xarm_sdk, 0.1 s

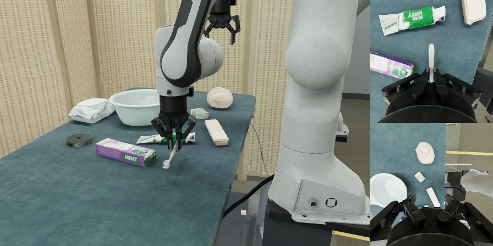R 322 -245 304, -3 0 -100, -100 -1 3, 85. L 349 161 59, 0 -1 -100, -99 -15 0, 11. Camera 31 943 433, 32 -88 -34, -94 -34 -1
right.set_servo_cartesian([322.4, -244.6, 304.1, 178.5, 0.2, -89.5])
right.set_gripper_position(850)
left.set_servo_cartesian([348.5, 160.6, 58.8, 179.7, -0.6, -81.2])
left.set_gripper_position(107)

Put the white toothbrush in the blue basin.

left.set_servo_cartesian([342.7, 165.6, 121.0, 180.1, -0.3, -82.0])
left.set_gripper_position(0)
